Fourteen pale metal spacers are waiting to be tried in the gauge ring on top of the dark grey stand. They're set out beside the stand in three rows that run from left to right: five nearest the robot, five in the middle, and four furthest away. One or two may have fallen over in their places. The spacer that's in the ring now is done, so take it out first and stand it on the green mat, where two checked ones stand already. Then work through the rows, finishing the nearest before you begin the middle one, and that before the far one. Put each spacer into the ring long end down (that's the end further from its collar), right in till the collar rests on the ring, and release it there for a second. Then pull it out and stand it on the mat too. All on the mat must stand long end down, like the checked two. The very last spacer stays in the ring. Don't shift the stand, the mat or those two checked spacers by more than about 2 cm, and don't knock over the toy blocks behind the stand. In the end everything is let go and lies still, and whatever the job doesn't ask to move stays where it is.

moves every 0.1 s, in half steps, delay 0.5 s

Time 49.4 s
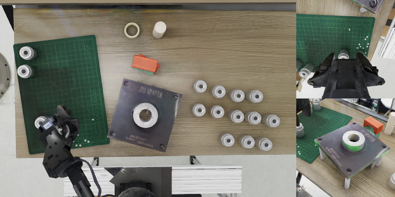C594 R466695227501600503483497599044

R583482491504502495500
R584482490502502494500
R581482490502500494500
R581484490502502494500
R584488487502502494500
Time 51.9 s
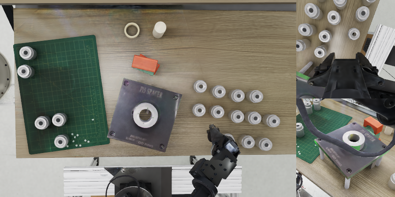C594 R556695215515599503473501596044

R515516496
R512512497
R511510495
R510510497
R507512498
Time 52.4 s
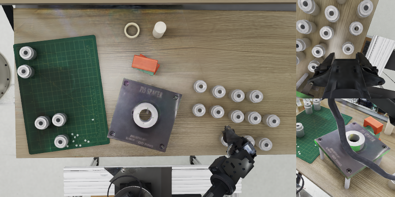C594 R564699214514599503474501597044

R505512496
R504506498
R504502498
R504500498
R504500498
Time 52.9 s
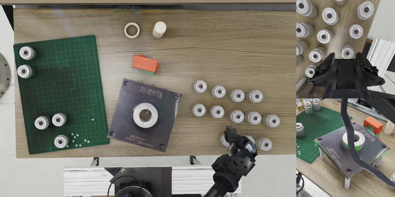C594 R566702214515599503474501597044

R506500499
R504500498
hold
hold
hold
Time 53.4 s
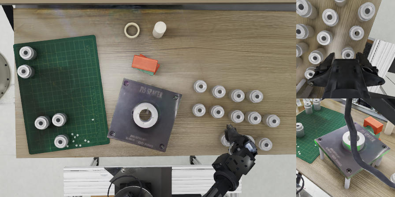C594 R567703214515599504474501597044

hold
R496518492
R492536484499500502500
R492532487
R493522492
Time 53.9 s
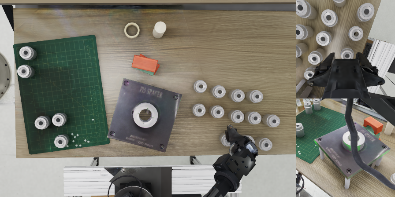C594 R567703214515599504474500597044

R497510498499500502460
R497506498499500502460
R497504498499500502471
R497504498499500502472
R497504498499500502472
R497504498499500502472
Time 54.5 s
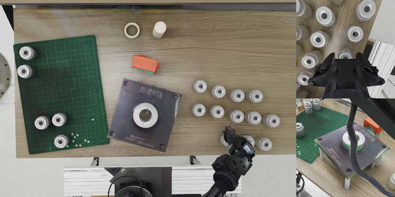C594 R567707213516599504474500597037

R508482506502500497490
R515460513506498492490
R507436515506498492490
R493422510
R474422518505502494490
R454436526505504494490
R439450530504504495490
R433454530501504496490
R431456526501504496490
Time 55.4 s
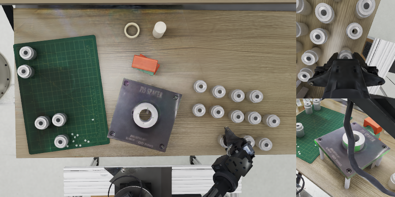C594 R566704212514599503474501597029

R430458528502504497490
R430456528502504497490
R430458528502504497490
R430458528505504496490
R431458526502502497490
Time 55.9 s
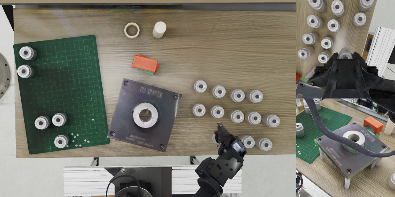C594 R556692217516599504482499598029

R431458526502502497490
R432456529505504496490
R430456528505504496490
R431456526505502496490
R454466519505498496490
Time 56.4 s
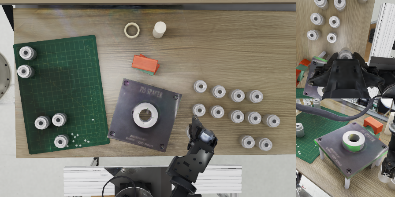C594 R539686222514599501491500600029

R459470515505498496490
R459470512504504498490
R457468515506502499490
R469474512
R476482510
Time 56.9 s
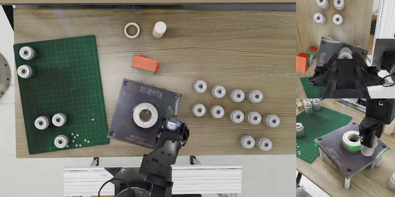C594 R524680227514599500498501600029

R477488508
R476490510
R480492507
R486496505
R492502504
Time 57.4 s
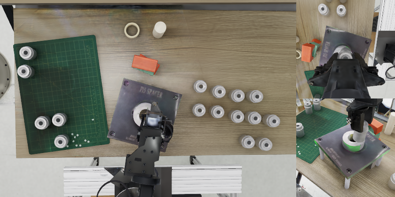C594 R516676229515599500500500600029

R495506504
R494508501
R496502502
R498496503
R498494503
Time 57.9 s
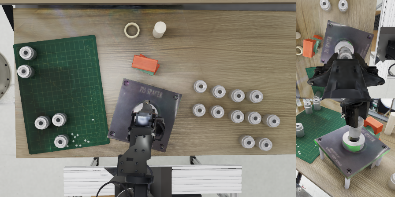C594 R512676231515599501499499600029

R498492503
R498492503
R498492503
R499494502
R499496502
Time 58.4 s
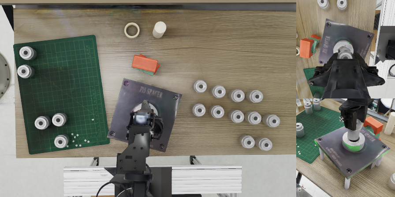C594 R512678230515599500500500600029

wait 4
R500504500498502499490
R501512498496502499490
R501514498494500501490
R501514498
R500516497
R501518496
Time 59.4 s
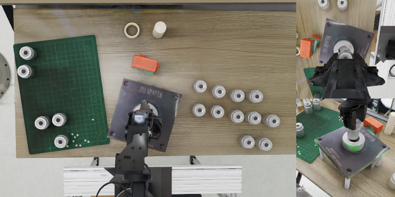C594 R512678230516599500500500600029

R500516497
R500518497
R501520496
R501516498
R501516496
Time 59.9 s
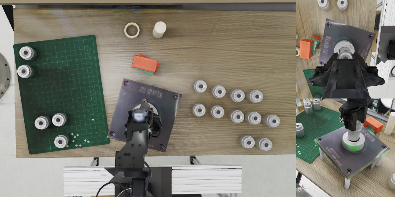C594 R512679231516599500500500600029

R501518496
R501514496
R500514497
R501518496
R501516496
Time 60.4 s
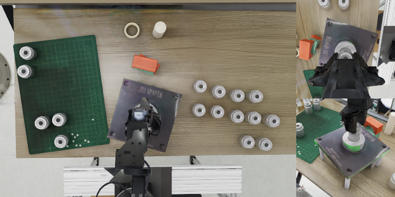C594 R512682232516599501500499600029

R501516496
R501518496
R501514496
R501516496
R499518494496500499490
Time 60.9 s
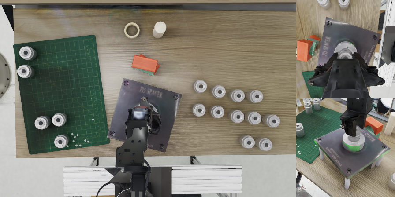C594 R512684232516599501500499600030

R501516496
R501508496
R501506496
R501506496
R501506496
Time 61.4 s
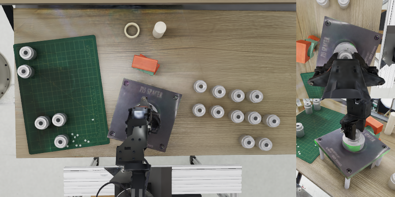C594 R512687232516599500500499600030

R501506496
R500504497
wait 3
R500500500500500500516
R500498500499500502516
R502496501499500502514
R500492503
R499494504501500506500
R499496504503500512500
R500496503503502517500
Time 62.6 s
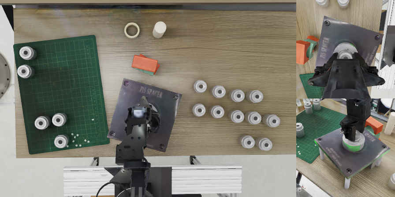C594 R512688232516599500500500600036

R502494504503502517500
R505494506504502515500
R505494506504502515500
R505496504503502510500
R505496504
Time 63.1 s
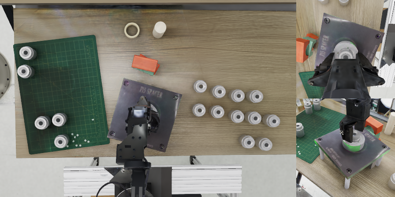C594 R511688232512599500499500600044

R504496505
R502496504
R502496504
R502494504
R503496502
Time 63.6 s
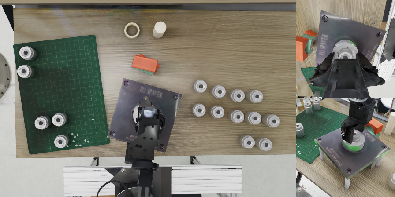C594 R511688232502600500500500600044

hold
hold
hold
hold
R500500500500500500460
R500500500500500500460
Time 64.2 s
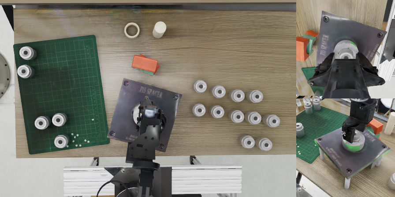C594 R511688232501600501500499600044

R500500500500500500470
R499500502502500501472
R500500500500500500472
R500500500500500500472
R500482500503500500490
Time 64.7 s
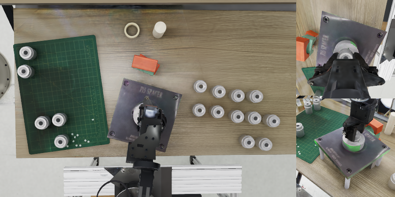C594 R511688232501600501500499600030

R502466501504500498490
R503448502
R502434504506500499490
R491438506507500498490
R478446506507500498490
R454476506
R434500506500494500490
R424514506498490499490
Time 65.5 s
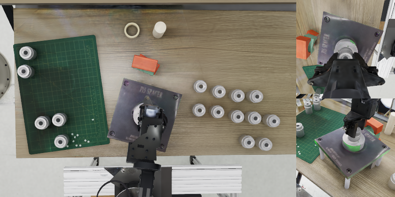C594 R511684232501600499500501600030

R422522505498490499490
R422524508498490499490
R425526505497490498490
R425526505497490498490
R424524506498490499490
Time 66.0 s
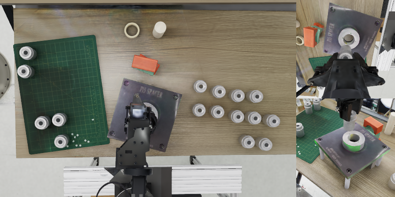C594 R503677234500600502501498600030

R422522508498492499490
R422520508498492499490
R424522506500490497490
R424524506500492497490
R424522506500492500490
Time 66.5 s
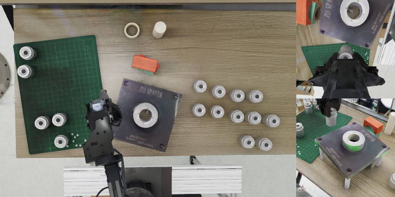C594 R487683236500600500496500600030

R424522506500492500490
R426524506498492499490
R425526505500492497490
R443540503
R461546499
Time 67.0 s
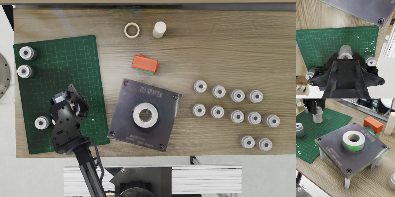C594 R470689239501600498492502600030

R478540496
R488532496
R495528496
R499524494
R499520494
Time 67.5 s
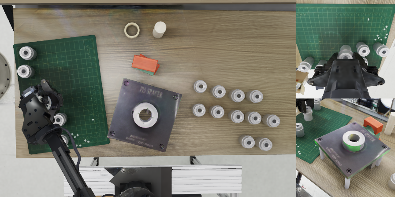C594 R455697241501600498487502599030

R499516494
R499516494
R499514494
R498510496
R499508494
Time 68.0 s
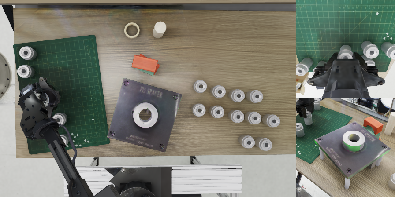C594 R452704243500600500487500599030

R498506496
R499504494
R498502496
R498502496
R498502496
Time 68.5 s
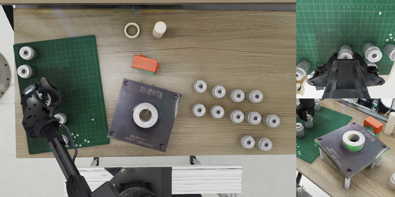C594 R452707243501600500487500599030

R498502496
R498502496
R498502496
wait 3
R498500499500500500514
R500500500500500500510
R500502497500500500508
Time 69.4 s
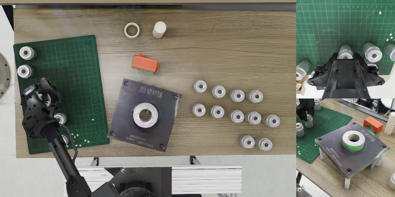C594 R452707242501600501488499599030

R504500498
hold
R503498502
R499470512503502502500
R497440520508502506500
R511434513506502502500
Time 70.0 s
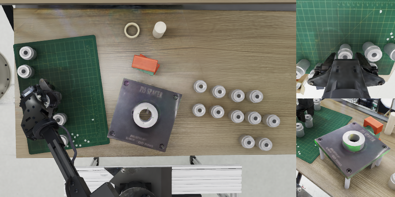C594 R451707242500600501487499599039

R524432505507500500500
R546452494505496494506
R567468490505496489506
R577478487503496485500
R579482483501496486500
R577482482502496487500
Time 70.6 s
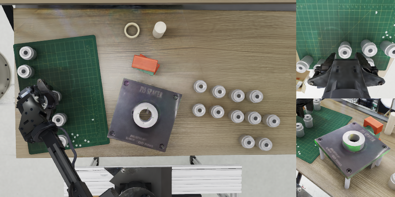C594 R452700242500600502487498599039

R579482483503496485500
R579482483503496485500
R577480482502496487500
R579480481502496487500
R580482482502496487500
